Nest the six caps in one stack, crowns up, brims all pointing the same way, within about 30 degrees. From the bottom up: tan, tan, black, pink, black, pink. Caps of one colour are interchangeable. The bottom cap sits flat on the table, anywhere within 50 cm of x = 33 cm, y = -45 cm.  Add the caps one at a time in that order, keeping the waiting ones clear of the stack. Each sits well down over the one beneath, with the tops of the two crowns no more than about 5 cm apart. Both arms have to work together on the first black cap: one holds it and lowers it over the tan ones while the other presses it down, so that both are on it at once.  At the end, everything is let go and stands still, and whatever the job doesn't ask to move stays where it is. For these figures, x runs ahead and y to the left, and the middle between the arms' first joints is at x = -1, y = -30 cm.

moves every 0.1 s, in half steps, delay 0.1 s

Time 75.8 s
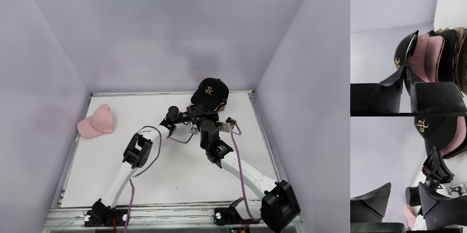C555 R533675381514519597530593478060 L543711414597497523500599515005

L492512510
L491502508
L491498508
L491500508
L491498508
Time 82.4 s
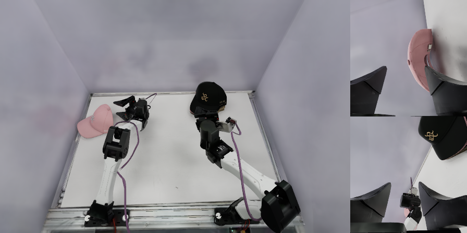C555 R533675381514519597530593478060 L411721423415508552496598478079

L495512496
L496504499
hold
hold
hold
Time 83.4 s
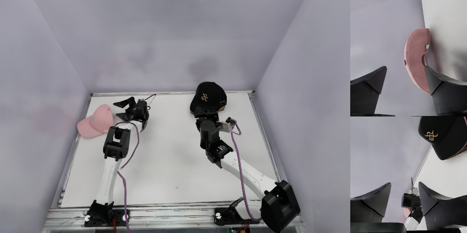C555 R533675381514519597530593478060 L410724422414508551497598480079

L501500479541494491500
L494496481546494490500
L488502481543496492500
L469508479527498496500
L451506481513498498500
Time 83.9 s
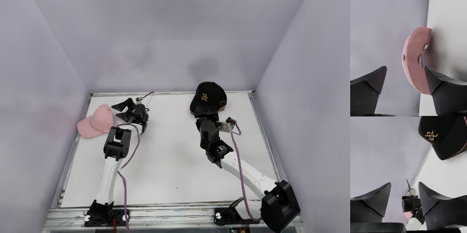C555 R533675381514519597530593478060 L409723418413500549504600506079

L448502486
L452494492
L477482500502506501500
L497474508504510501500
L510468514506512500500
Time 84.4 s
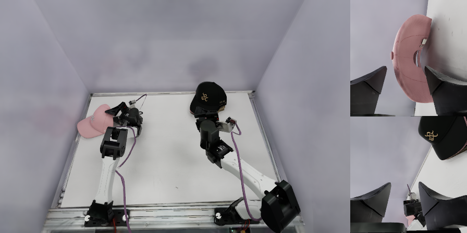C555 R533675381514519597530593478060 L399728414410501544503600505079

L512464515506510500500
L512466515506510500500
L512466515506510500500
L511466512504508499500
L509470510504506499500
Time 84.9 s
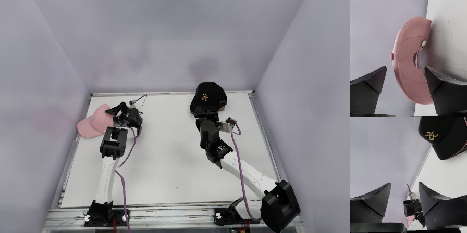C555 R533675381514519597530593478060 L399727415411500546503600506079

L507476504
L503488503
L500504500
L499512497
L501512498
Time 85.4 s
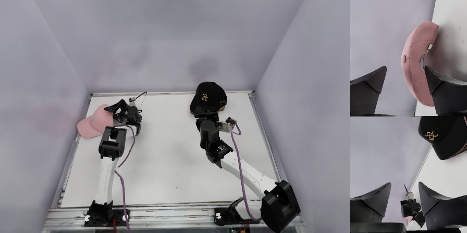C555 R533675381514519597530593478060 L400722416412499547504599509079

L501512498496500501460
L500510500497500501460
L500508500497500501460
L500508500497500501460
L500508500497500501464
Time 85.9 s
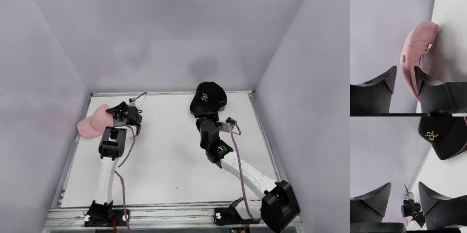C555 R533675381514519597530593478060 L400723416412499547503600508018

L501508498498500499482
L498510495498496499484
L499510496498496499484
L498510495498496499484
L510488497497502501490
L520466496495506502490
L550438496494516504490
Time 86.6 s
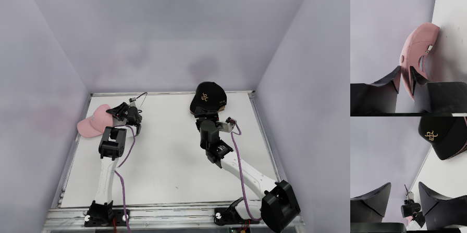C555 R533675381514519597530593478060 L400722416413499549503600508017

L579410498493524508490
L629412500492540512490
L666424502494552513488
L686442507492562516491
L691446511497568516492
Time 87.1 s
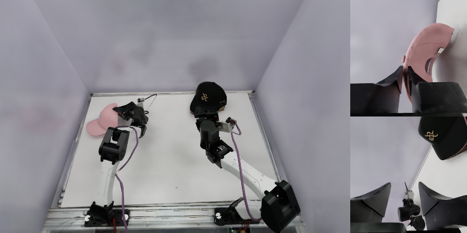C555 R533675381514519597530593478060 L416713414421499561498600500009

L684438512501566515493
L680424511504564512493
L665410512508554507493
L651404510509546505494
L614426507509532503494
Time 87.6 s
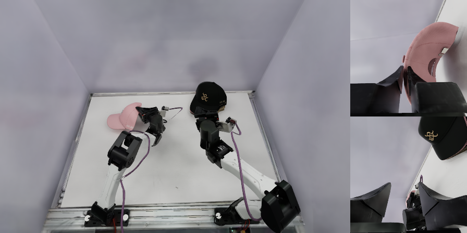C555 R533675381514519597530593478060 L450711414447499585488599493007

L581444511511520499494
L545450511511512498494
L523456512511506498494
L511464512509504499494
L509464511509504499494
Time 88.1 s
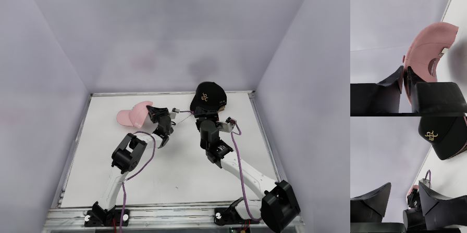C555 R533675381514519597530593478060 L463708414457499590487599495007

L509466511509504499494
L509466511509504499494
L508468509509504499494
L506478506507504498494
L501486503505502498494
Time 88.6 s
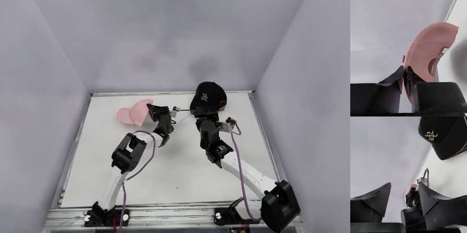C555 R533675381514519597530593478060 L464705415458497590486599497007

L500490500
L500492500
L498494499
L498496499
hold
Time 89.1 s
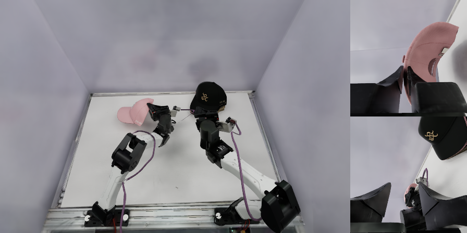C555 R533675381514519597530593478060 L464704415458496591487599498007

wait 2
L530490500504508501494
L561482500505516504494
L591486500508524507494
L613498499509532511494
L626520497507538515494
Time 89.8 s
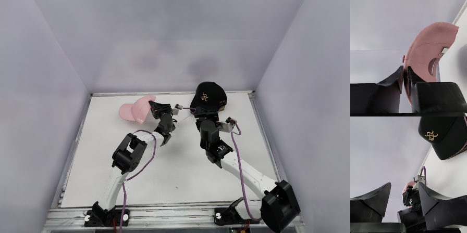C555 R533675381514519597530593478060 L469698416463492592488599504007

L628540497504540518494
L589560501501528515494
L552566501501518511494
L523576501500508506494
L513584500500504506494
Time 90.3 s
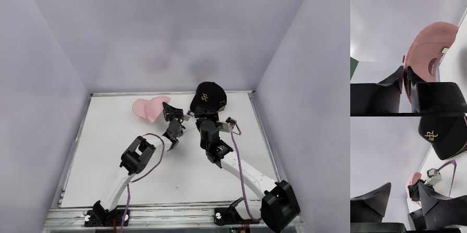C555 R533675381514519597530593478060 L487703415481486597484598510007

L509576499
L509564499
L507540498
L507522498
L506516500
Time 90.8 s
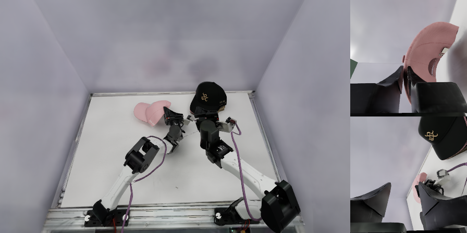C555 R533675381514519597530593478060 L487712415481486597482598510007

L506518500
L507520498
L507522498
L504522499
L502514501
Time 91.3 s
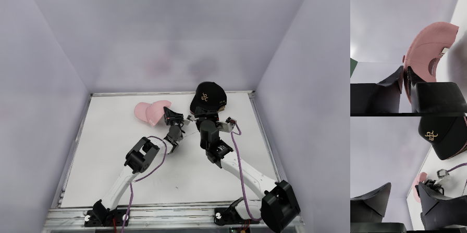C555 R533675381514519597530593478060 L487713416482485597482598511007

L500506500
hold
L500496500
hold
L500496500501500498540
L500496500501500498540
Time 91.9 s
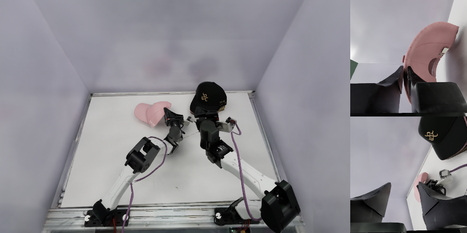C555 R533675381514519597530593478060 L488715416482486597481598510010

L500496500501500498540
L498496499501500498540
L498496499501500498537
L498498499500500500522
hold
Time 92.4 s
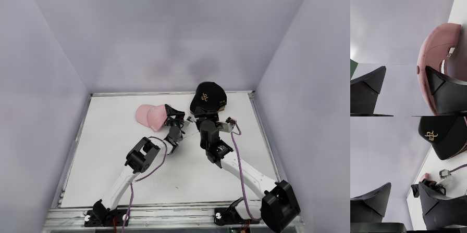C555 R533675381514519597530593478060 L488715416483486597481598511083

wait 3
L503508492
L505518487
L506522483
L507530481
L507534481
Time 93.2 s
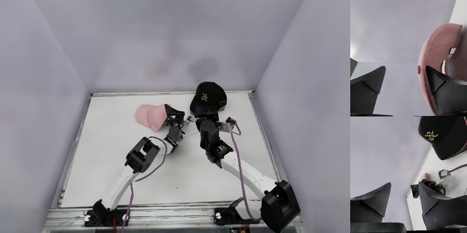C555 R533675381514519597530593478060 L488714415483484597483598513084

L505536485495498502500
L512540479492498504500
L520542473492498506500
L536540457492496506500
L548540447492496506500
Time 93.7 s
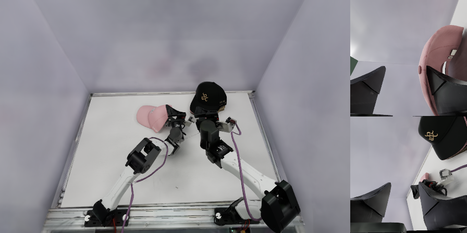C555 R533675381514519597530593478060 L490713413484483597484598514084

L560540436492496506500
L566538432494494506500
L538512450494496498500
L509482467496498492500
L470450488496506480500
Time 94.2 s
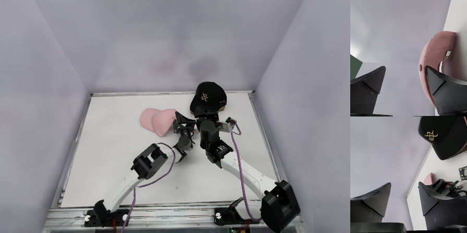C555 R533675381514519597530593478060 L504715402487484598483598513084

L444420496495510466500
L426406506492518451500
L418408518491524440500
L414448523482528437500
L416494524473530438500
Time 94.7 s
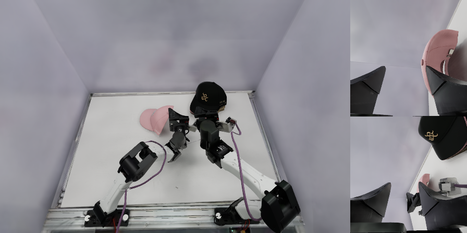C555 R533675381514519597530593478060 L494701400493489599505599511084

L423530522461530440500
L428548518455528440500
L430554514451524439495
L431552510450520436495
L432556506448518436494
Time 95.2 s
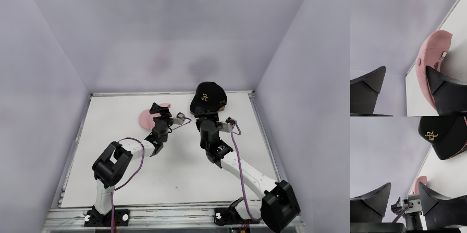C555 R533675381514519597530593478060 L478700405508506599541591491081

L435558503447516438500
L439564498446514437500
L442566495443512438500
L446568492443510438500
L448564491444508436500
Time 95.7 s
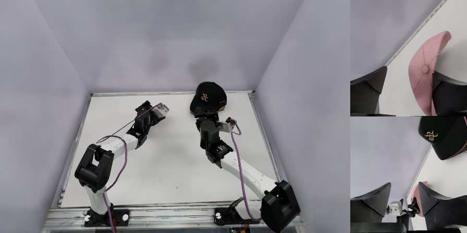C555 R533675381514519597530593478060 L465706409522526594568564466077

L449556495444504434495
L454542499449502434495
L456532504451500432495
L458540505451500434500
L457556502446500435500
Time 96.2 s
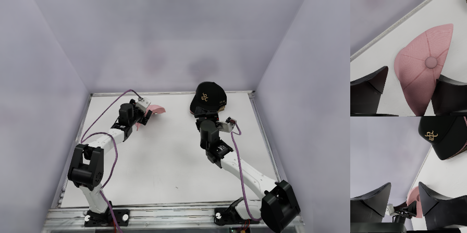C555 R533675381514519597530593478060 L454711410539539583585519451072

L459574503442502436500
L460588501437502438500
L456602500432502441500
L449612500427500443500
L446624496424500444500
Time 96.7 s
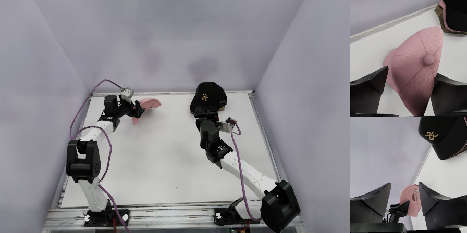C555 R533675381514519597530593478060 L451708415559535573581479445072

L445632494419500447500
L447640494417502446500
L454648493413504447500
L466656488409508445500
L479664487405512444500
